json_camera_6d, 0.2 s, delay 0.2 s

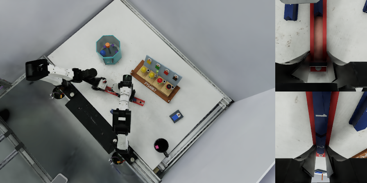R -43 47 1484, -4 26 96, 37 -89 26, 20. L -235 -26 1510, 71 42 56, -37 91 -20, 40. Camera 1487, 0 -22 -98
{"right": {"position": [-0.043, 0.047, 1.484], "rotation": [-0.930, -0.364, 0.058, 0.366, -0.894, 0.258], "gripper": 0.020}, "left": {"position": [-0.235, -0.026, 1.510], "rotation": [0.594, 0.063, -0.802, -0.372, 0.905, -0.204], "gripper": 0.040}}

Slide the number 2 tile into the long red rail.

{"right": {"position": [-0.042, 0.046, 1.485], "rotation": [-0.930, -0.364, 0.060, 0.367, -0.895, 0.254], "gripper": 0.034}, "left": {"position": [-0.234, -0.025, 1.509], "rotation": [0.591, 0.063, -0.805, -0.374, 0.905, -0.204], "gripper": 0.000}}
